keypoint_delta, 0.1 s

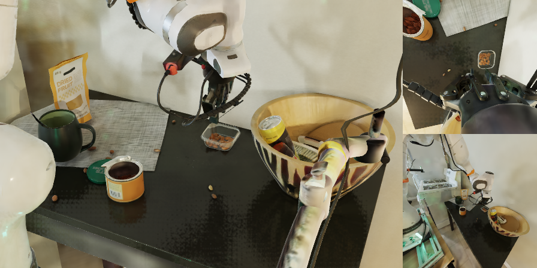R 39 622 1054, -2 98 19, 42 -17 89, 38. Camera 761, 0 54 84, 100 0 0

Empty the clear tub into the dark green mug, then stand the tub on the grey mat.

R500537517498500495501498504
